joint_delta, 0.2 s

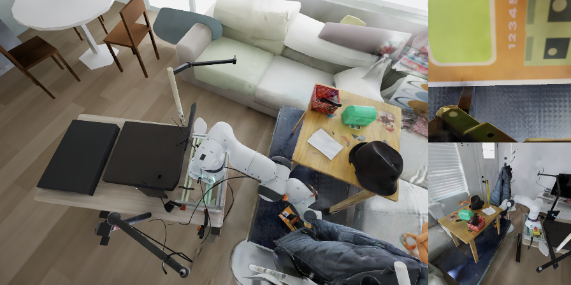R joints -20 88 11 -71 30 166 -94, 648 -108 2, 23 25 -94, -71 70 1, 87. Camera 68 -441 1499, -7 47 -88, 99 15 0

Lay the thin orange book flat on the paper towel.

R507503493509509507521500
